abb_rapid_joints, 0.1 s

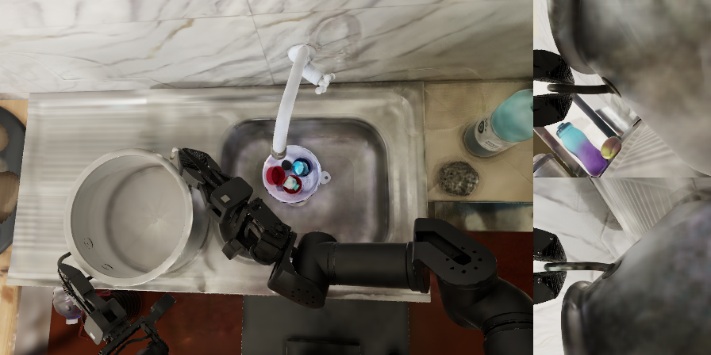R joints -54 -3 107 -80 87 42 22, 448 286 287, 67 74 -6, -53 54 66, 9. L joints 55 20 0 -117 -118 64 -17, 207 530 288, 69 72 2, -53 52 -67, 9. Camera 297 6 1008, 14 15 -98, 2 -99 -14
T_ROB_R: MoveAbsJ [-53.6,-2.6,107.4,-80.1,87.4,42.1,22.4], vmax, fine, tool0;
T_ROB_R: g_MoveTo 8.5;
T_ROB_L: MoveAbsJ [55.0,19.7,-0.3,-116.6,-117.8,64.4,-16.9], vmax, fine, tool0;
T_ROB_L: g_MoveTo 8.7;

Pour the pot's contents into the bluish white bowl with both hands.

T_ROB_R: MoveAbsJ [-52.7,-1.5,107.2,-78.4,87.4,42.7,21.2], vmax, fine, tool0;
T_ROB_R: g_MoveTo 0.0;
T_ROB_L: MoveAbsJ [54.5,20.0,-0.4,-115.3,-116.4,65.2,-15.1], vmax, fine, tool0;
T_ROB_L: g_MoveTo 0.0;
